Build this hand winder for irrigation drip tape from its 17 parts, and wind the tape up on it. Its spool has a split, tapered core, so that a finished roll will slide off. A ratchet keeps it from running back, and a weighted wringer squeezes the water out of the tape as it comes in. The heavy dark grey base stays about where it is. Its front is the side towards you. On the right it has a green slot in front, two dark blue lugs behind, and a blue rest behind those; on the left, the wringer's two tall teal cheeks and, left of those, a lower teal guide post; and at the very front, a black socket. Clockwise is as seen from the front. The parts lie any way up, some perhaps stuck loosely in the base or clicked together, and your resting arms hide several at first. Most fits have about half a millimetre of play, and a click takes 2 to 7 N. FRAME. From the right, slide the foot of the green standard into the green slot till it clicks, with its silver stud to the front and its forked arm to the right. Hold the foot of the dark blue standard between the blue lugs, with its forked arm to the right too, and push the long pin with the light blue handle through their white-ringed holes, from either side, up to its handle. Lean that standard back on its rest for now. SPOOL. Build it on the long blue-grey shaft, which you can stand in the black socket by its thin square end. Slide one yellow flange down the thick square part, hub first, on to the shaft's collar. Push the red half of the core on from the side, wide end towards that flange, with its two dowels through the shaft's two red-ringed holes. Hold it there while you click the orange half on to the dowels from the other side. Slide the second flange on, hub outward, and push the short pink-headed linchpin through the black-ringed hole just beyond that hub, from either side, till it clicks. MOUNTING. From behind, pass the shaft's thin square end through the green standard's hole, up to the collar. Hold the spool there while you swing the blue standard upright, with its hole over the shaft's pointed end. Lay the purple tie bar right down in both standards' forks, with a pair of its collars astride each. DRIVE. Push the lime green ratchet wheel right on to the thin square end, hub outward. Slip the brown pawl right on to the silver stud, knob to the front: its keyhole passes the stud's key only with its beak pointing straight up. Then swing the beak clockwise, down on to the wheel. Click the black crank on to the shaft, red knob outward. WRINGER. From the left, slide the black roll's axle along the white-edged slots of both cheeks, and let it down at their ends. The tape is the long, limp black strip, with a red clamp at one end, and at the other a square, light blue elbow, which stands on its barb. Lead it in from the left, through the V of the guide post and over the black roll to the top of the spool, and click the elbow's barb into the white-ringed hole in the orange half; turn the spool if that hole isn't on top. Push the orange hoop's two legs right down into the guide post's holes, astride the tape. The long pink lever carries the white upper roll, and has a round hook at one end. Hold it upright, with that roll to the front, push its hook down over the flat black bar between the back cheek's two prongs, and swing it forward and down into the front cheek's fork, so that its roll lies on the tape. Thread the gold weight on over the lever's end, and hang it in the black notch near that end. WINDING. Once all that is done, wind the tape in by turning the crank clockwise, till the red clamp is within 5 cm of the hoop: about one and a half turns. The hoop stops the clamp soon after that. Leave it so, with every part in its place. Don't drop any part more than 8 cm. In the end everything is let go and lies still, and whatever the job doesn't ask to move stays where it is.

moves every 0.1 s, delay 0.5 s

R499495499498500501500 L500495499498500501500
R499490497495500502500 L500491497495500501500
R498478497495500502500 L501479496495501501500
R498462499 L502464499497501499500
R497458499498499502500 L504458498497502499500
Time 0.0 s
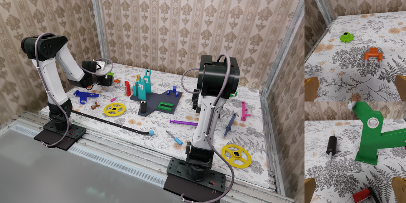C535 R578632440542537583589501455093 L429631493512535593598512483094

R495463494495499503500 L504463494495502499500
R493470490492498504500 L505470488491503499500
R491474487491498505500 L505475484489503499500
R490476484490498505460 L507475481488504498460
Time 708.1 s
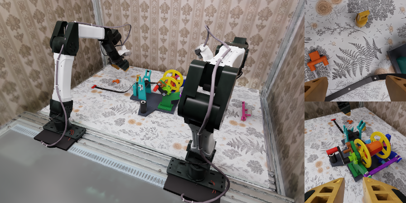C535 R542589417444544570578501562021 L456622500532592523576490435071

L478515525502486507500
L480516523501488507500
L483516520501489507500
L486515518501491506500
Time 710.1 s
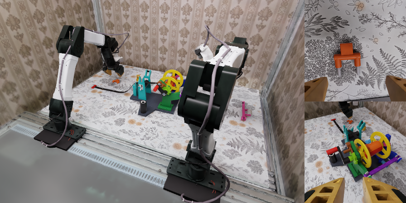C535 R542589417444544570578501562021 L444636511515596524592496461071

hold
hold
L502500499
L501500499
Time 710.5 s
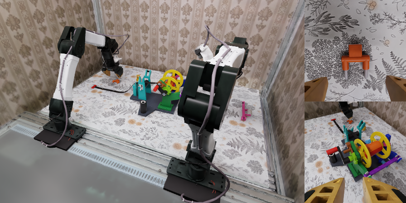C535 R542589417444544570578501562021 L441638512510596525593499464071

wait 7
L502502500500501499500
L502504502501501498500
L503507504
L503507503
L502511501
L502514500500501499500
L502516499
L501519498
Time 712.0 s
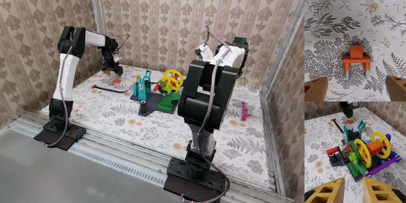C535 R542589417444544570578501562021 L441638513510596526593500464071

L500520497
L500520497
L500521497
L501522498
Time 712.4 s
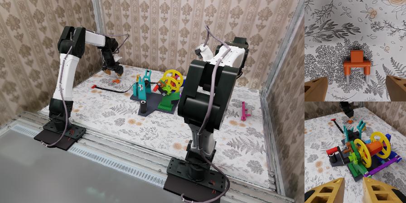C535 R542589417444544570578501562021 L442638515511595528593500464071

L501520497
L501521497
L501521497
L501520497
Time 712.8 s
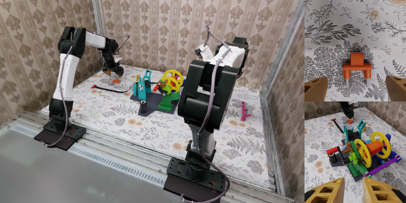C535 R542589417444544570578501562021 L442640515511595529593500464071

L501522496497501500500
L501522496497500500500
L500521496
L500521495496500500500
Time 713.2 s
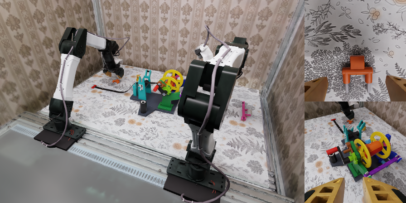C535 R542589417444544570578501562021 L442642516511595529593500464071

L500522494496500500500
L500519493496501500500
L500517494497501500500
L500515494497501500500
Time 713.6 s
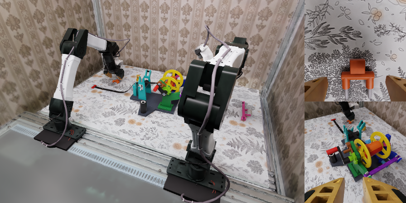C535 R542589417444544570578501562021 L443644517511595529593500465071

L500514494497501500500
L500514493497501500500
L500514493497501500500
L500513494497500500500
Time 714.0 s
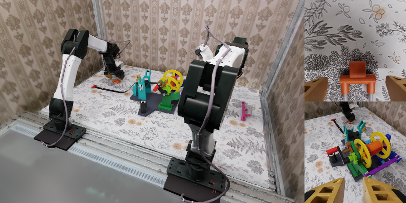C535 R542589417444544570578501562021 L443646517511595529593500465071

L501508496
L501503499
L500500500
hold
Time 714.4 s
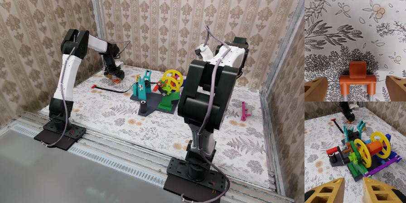C535 R542589417444544570578501562021 L442647516511595528593500465071

hold
hold
L501500500500500500495
L501500500500500500495
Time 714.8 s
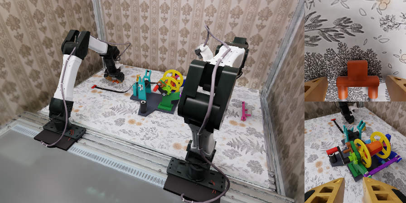C535 R542589417444544570578501562021 L442650515510596527593500465071

L501500500500500500492
L500500500500500500492
L500500500500500500492
L500500500500500500492
L500500500500500500492
L500500500500500500492
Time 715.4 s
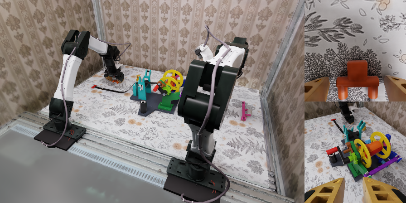C535 R542589417444544570578501562021 L442650515510596527593500464066

L500500500500500500492
L500500500500500500492
L500500500500500500492
L500500500500500500495
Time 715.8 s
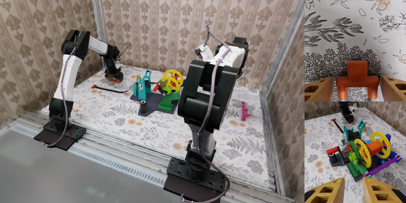C535 R542589417444544570578501562021 L442650515510596527593500464055

L500500500500500500495
L500500500500500500506
hold
hold
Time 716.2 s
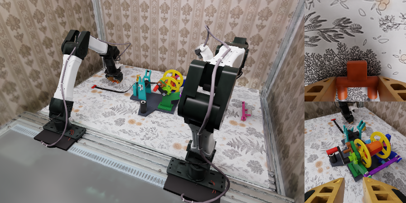C535 R542589417444544570578501562021 L442650515511596527593500464048

hold
L500491498500504500500
L501482496500508500500
L500477495500513499500
L499472495500517499500
L497473494500522499500
L495474494500525500500
L495475495501526499500
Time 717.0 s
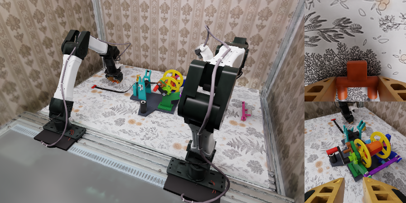C535 R542589417444544570578501562021 L442650515511596527593500464048

L495474496502527499500
L495475497503528499500
L496475497503528499500
L496475497503528498500
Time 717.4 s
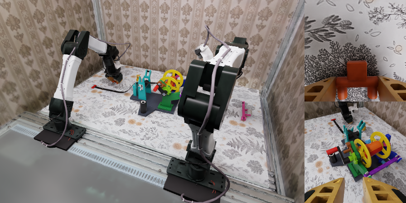C535 R542589417444544570578501562021 L442650514514596523587498451048

L496476497503528498500
L496478496503529498500
L495480495502529498500
L495481494501529498500
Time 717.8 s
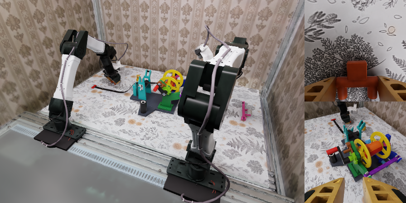C535 R542589417444544570578501562021 L440650512519597517573498432048

L495483493500528498500
L495488491499528499500
L495492489498528499500
L494494487497528499500
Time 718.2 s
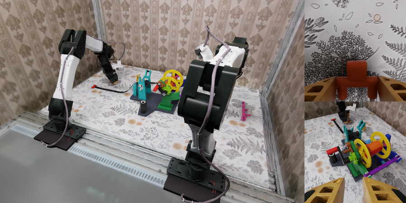C535 R542589417444544570578501562021 L438648512524596513554498416048

L494493487497528499500
L493492488498528499500
L493491488498529499500
L493492488498528500500
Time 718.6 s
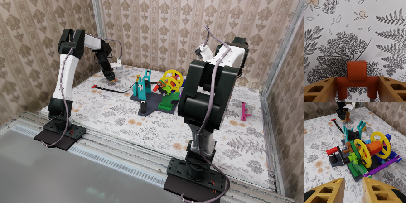C535 R542589417444544570578501562021 L436645513527596510531501405048

L493493489498528500500
L494497489497525499500
L494499489497522499500
L494500489497517499500
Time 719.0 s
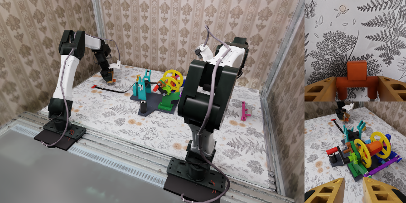C535 R542589417444544570578501562021 L435645512528596503507501400048

L495499489496514499500
L496499490497512499500
L496499490496509499500
L496498491496507499500
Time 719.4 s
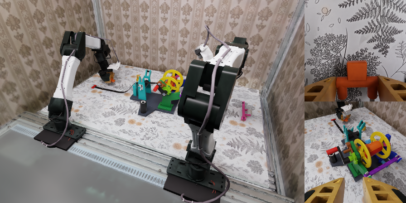C535 R542589417444544570578501562021 L434646512527596498483503402048

L496497491496506499500
L496496491496504499500
L497494491496503499500
L497493491496502499500
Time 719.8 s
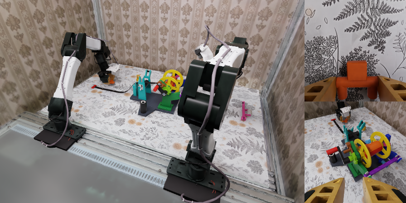C535 R542589417444544570578501562021 L433648512527596495470503405048

L497493491496502499500
L497493491496502499500
L497493492496501499500
L498494494497501499500
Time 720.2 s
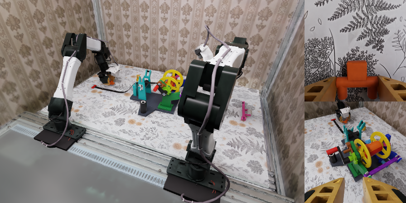C535 R542589417444544570578501562021 L433649512527596494466503406048

L500495496
L501497497
L501498499
L501498501
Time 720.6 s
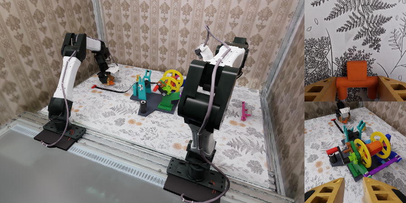C535 R542589417444544570578501562021 L432649511527596492465502406048

L501499501
hold
hold
hold
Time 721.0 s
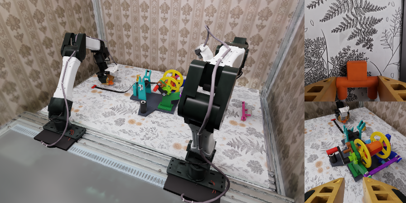C535 R542589417444544570578501562021 L432648509527596489464500407048

L500503502501499501500
L500505503
L500507504501499502500
L500508504501498502500
L500509503
L500509502500499502500
L500509502
L500509502
L499509502
L499509502
L499508502
L499507503
L498504502
L498502501
L498501500
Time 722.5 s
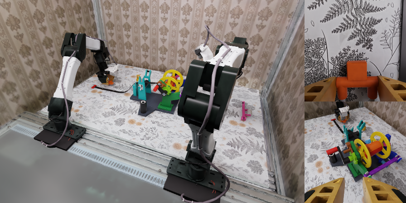C535 R542589417444544570578501562021 L432648509527596489464500407048

L498501501
L500500500500500500500
hold
hold
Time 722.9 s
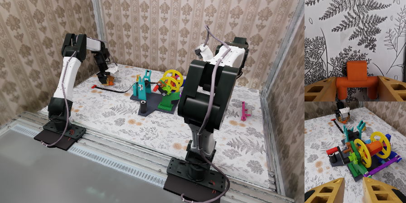C535 R542589417444544570578501562021 L432650510527596489465499406048

hold
L500500500500500500514
L500500500500500500509
hold
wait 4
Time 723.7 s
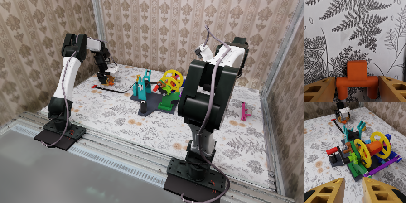C535 R542589417444544570578501562021 L432650510527596490466499406055

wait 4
L498495501502500504500
L497491502505499508500
L498486503507499513500
L499483503509499517500
L500480502511498520500
L502476502513498521500
L503479500513498522500
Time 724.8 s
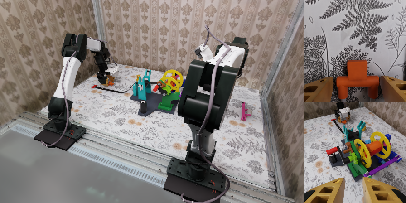C535 R542589417444544570578501562021 L432650510527596490466499406057

L502482501514499523500
L500482501514498524481
L498482500514498524481
L500481500514498523489
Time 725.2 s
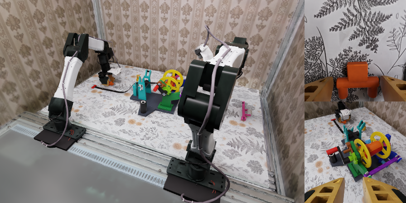C535 R542589417444544570578501562021 L432650509511599494466498406057

L500481501514499522500
L498481503512499516500
L497483502510498515500
L496486502510498515500
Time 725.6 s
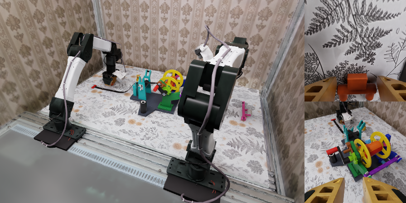C535 R543589417444544570578501562021 L435649507488599501465497407044

L497488501509499514500
L500490499507500513500
L500493498505500511500
L498495498503500509500
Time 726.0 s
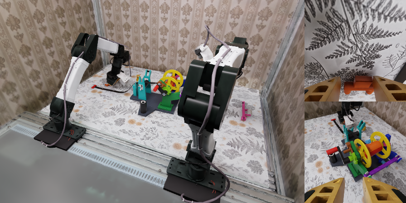C535 R543589417444544570578501562021 L438647507470595511464499407039

L497495499502500507500
L496494499501500505500
L496493499501500504500
L497494499501500504500
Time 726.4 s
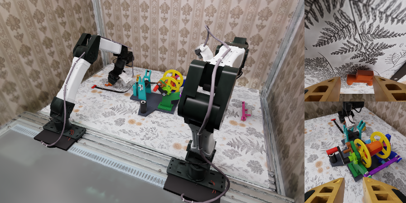C535 R543589417444544570578501562021 L440645507461590518464503407039

L497494499501500504500
L498494499500500503500
L499495500
L500497501
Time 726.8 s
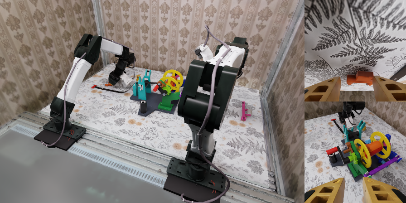C535 R543589417444544570578501562021 L440646507458589519464503407039

hold
hold
hold
hold
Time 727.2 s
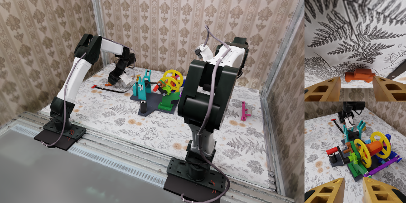C535 R543589417444544570578501562021 L439645506455587519464503407039

hold
hold
L501497502502502499500
L501495503503504498500
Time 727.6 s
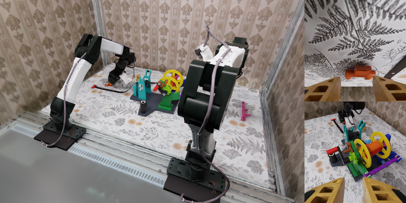C535 R543589417444544570578501562021 L439644506455587519464502407039

L500495503502505498500
L499495502502506498500
L500491504503507497500
L499489504504507497500
L499485506505507496500
L500482508506507495500
L500481508506507495500
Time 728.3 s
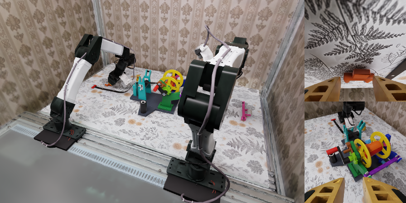C535 R543589417444544570578501562021 L439646506454587519463501407039

L500482507505507495500
L499486506504507496500
L499489506504506496500
L498492506504505497500
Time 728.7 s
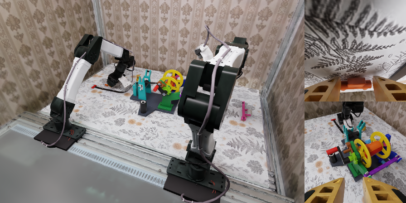C535 R543589417444544570578501562021 L438648504454587519459498409039

L498490507504504496500
L497491508504503496500
L496493508504502496500
L496494508504501496500
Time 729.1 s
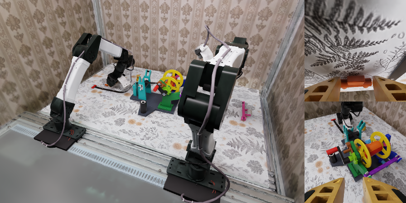C535 R543589417444544570578501562021 L438648504456587521454498411039

L494496507504501496500
L492498506503500496500
L492498505502500497500
L493498504502500497500
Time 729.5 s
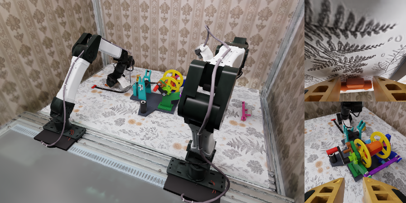C535 R543589417444544570578501562021 L437648504456587522452497413039

L494498503501501497500
L496498502501501497500
L496498502501501497500
L496498502501501497500
